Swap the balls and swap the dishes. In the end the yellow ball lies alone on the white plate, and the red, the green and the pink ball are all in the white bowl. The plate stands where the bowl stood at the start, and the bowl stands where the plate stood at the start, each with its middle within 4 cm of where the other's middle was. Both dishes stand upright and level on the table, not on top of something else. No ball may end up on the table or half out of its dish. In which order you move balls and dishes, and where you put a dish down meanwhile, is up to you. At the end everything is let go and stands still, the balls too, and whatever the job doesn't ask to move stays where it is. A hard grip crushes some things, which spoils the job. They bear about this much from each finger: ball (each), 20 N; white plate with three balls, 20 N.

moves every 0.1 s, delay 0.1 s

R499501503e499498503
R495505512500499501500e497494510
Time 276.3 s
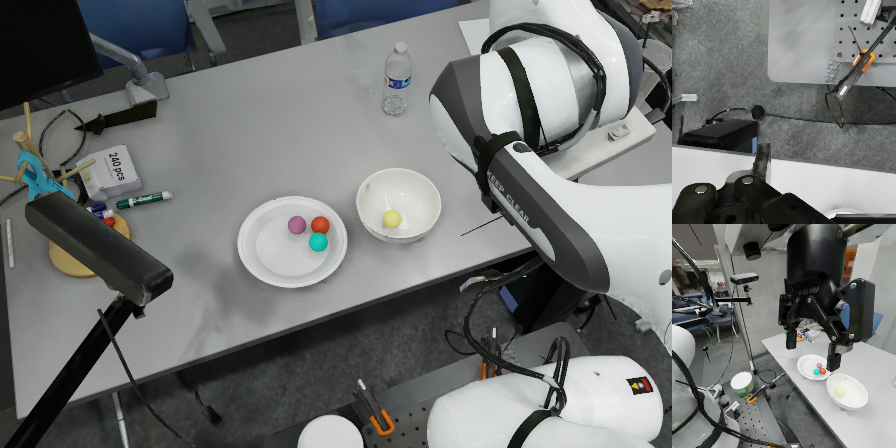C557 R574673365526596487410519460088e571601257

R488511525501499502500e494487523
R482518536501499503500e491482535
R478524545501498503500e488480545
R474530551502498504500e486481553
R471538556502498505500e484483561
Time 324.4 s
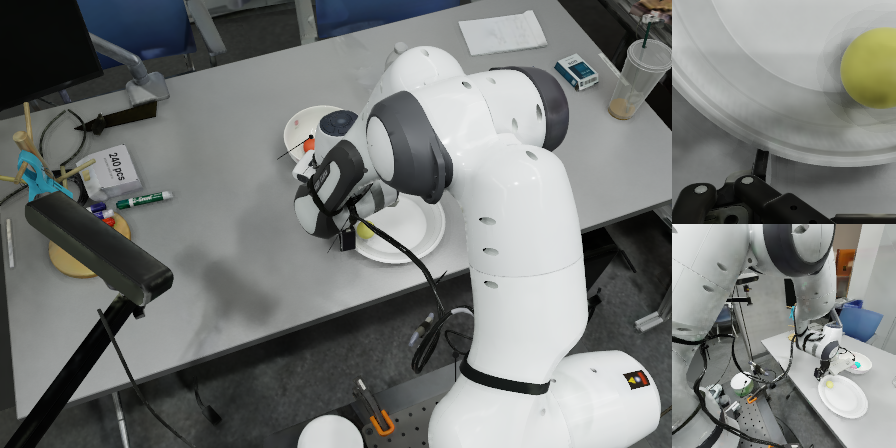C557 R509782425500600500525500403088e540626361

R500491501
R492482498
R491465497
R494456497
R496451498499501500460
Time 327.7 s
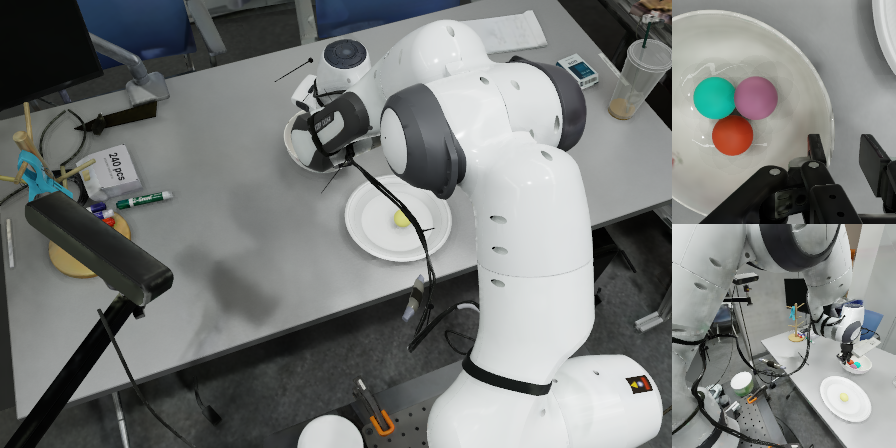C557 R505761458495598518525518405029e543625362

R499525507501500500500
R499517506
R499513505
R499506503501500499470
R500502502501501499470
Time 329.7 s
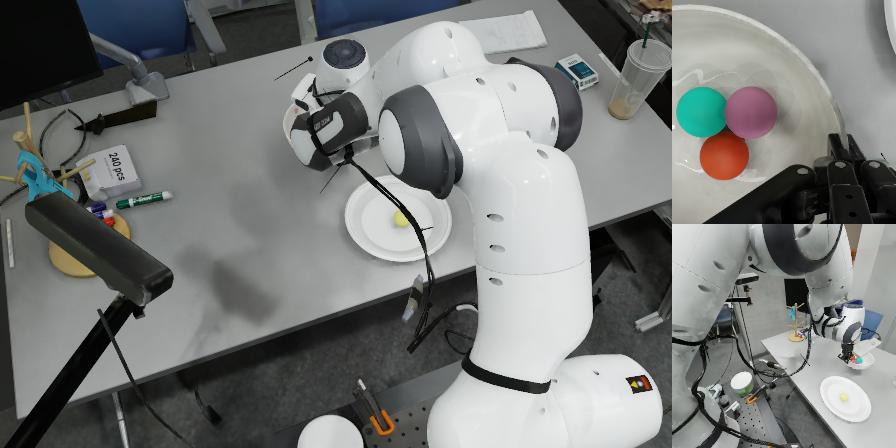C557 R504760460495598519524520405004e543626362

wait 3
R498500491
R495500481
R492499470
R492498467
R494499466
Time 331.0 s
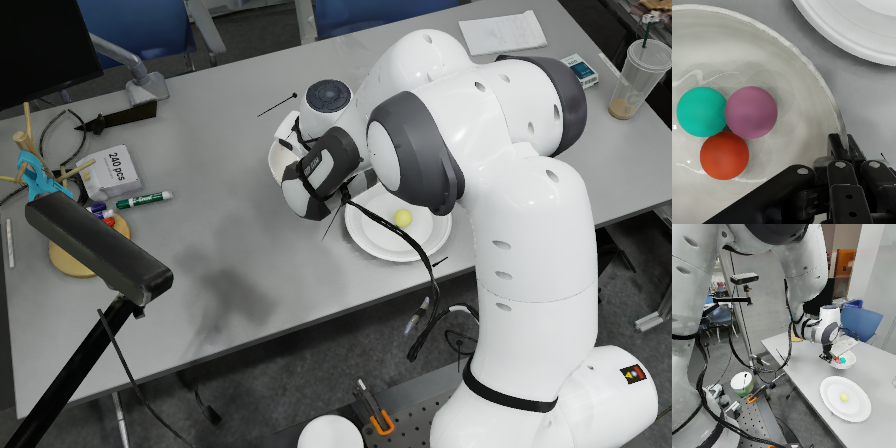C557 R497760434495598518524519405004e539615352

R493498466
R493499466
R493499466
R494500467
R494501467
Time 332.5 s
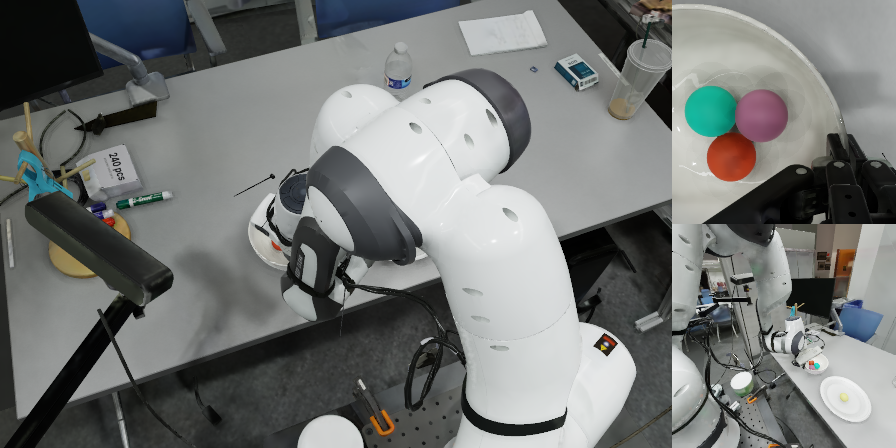C557 R488770398495598519524520405010e524613340

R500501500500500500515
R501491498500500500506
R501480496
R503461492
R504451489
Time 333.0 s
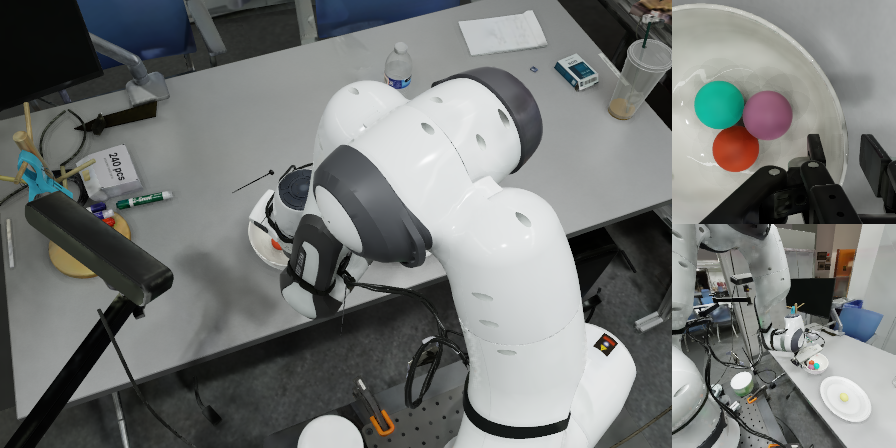C557 R488765398495598519524520405030e527609336

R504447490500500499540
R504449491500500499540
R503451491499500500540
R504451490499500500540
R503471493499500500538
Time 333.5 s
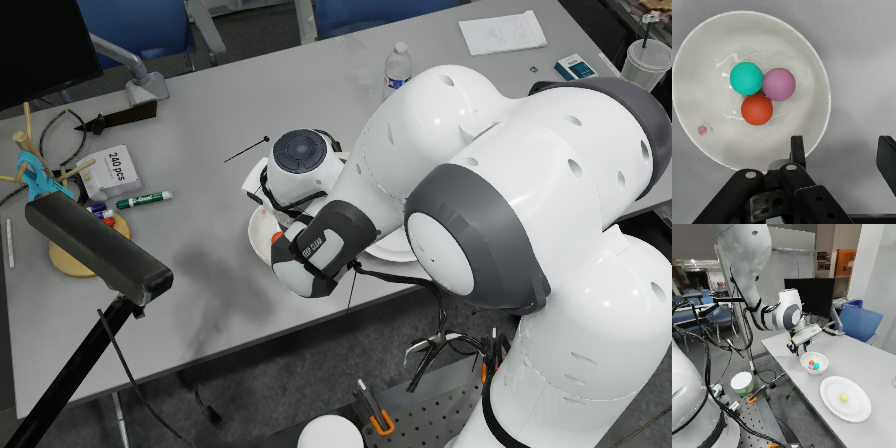C557 R489738394495598519524520405055e543595319

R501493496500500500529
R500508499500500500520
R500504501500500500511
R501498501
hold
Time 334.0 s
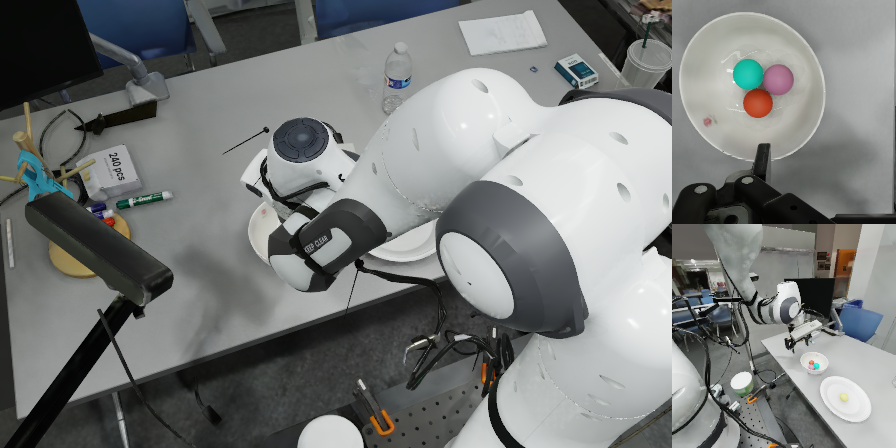C557 R490734393495598519524520405089e547593314

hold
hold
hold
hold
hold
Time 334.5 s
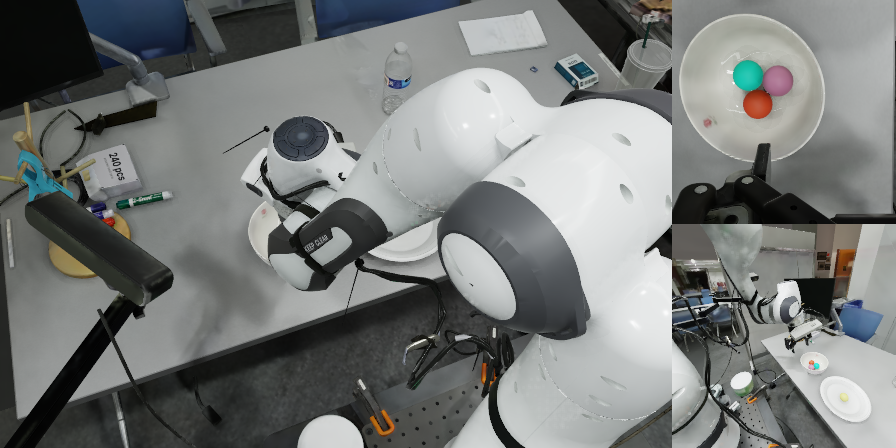C557 R490733393495598519524520405088e548593314

hold
hold
hold
hold
hold
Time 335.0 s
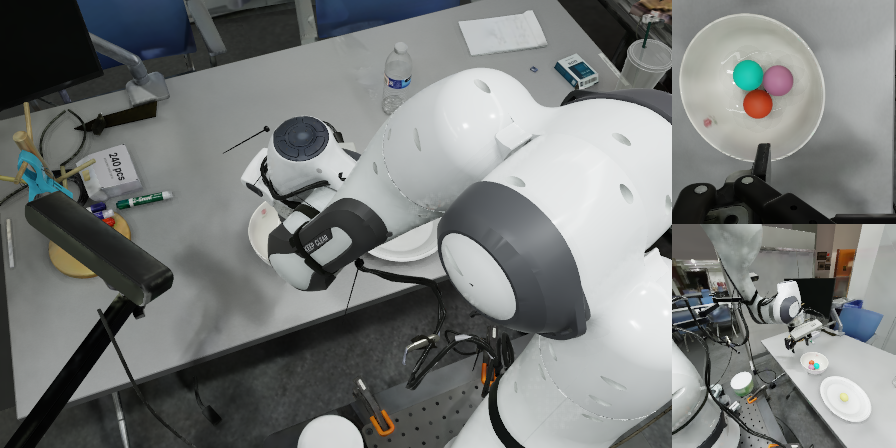C557 R490733393495598519524520405088e548593314

hold
hold
hold
hold
hold
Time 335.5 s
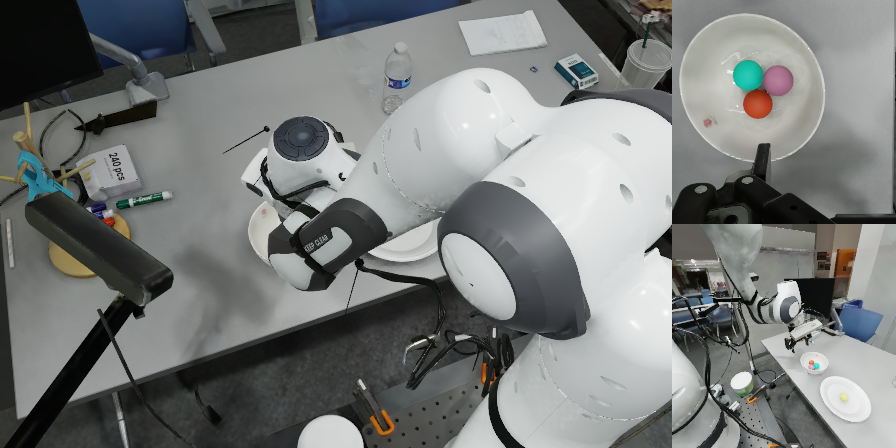C557 R490734393495598519524520405088e548593314

done
